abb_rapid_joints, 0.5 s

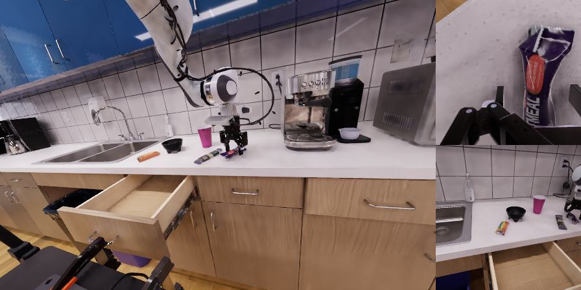R joints -15 41 0 -93 0 133 12, 664 -167 201, -2 1 -100, 48 88 0, 75. Camera 85 -306 432, 90 33 -30, 30 -94 -14
MoveAbsJ [-14.5,41.2,0.3,-92.8,-0.3,132.7,12.4], vmax, fine, tool0;
g_MoveTo 74.6;

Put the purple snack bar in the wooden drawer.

MoveAbsJ [-14.2,41.4,0.0,-94.1,-0.3,135.4,12.8], vmax, fine, tool0;
g_MoveTo 21.1;
